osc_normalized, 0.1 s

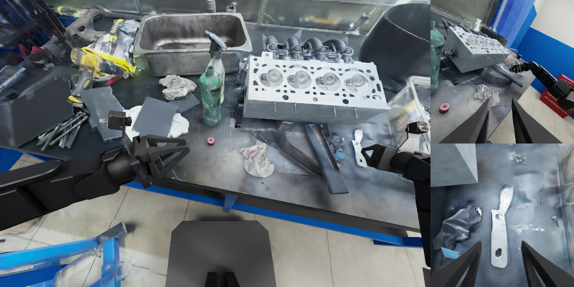R 444 -478 57, 66 -13 -74, -20 -98 -1, 54. L 383 96 216, 39 -92 -6, -81 -37 45, 29. Base. Camera 219 24 515, 50 0 -87, 0 -100 -1

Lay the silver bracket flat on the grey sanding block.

[0.006, -0.003, 0.009, -0.007, -0.005, 0.005, -0.07, 0.000, 0.000, 0.000, 0.000, 0.000, 0.000, 0.40, 0.000, 0.000, 0.000]
